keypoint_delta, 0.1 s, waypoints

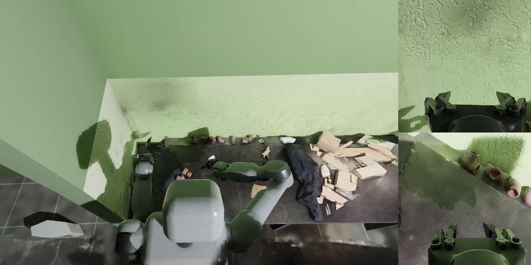R 75 1411 634, -19 81 55, 80 -19 56, 50. L -279 1259 735, 11 28 95, 99 1 -12, 89. Camera 1479, 0 85 53, 100 -1 0

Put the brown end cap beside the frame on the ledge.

R481498477481499481482505496
